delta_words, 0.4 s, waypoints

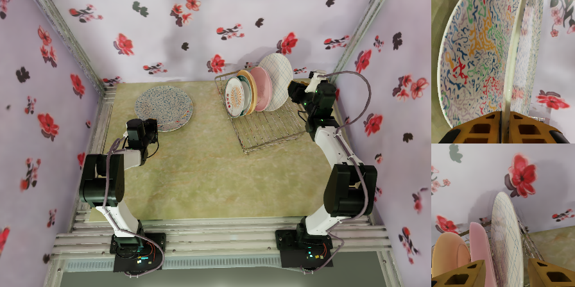R 297 717 634, -16 24 96, 95 30 9, 32. L -277 899 582, 13 46 88, 7 -89 45, 4. Camera 982, -1 88 47, 100 2 0

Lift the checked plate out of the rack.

R right 1 down 35 away 3 tipnear 3 tipright 3 open 1 L left 2 down 1 near 1 tipaway 1 close 4
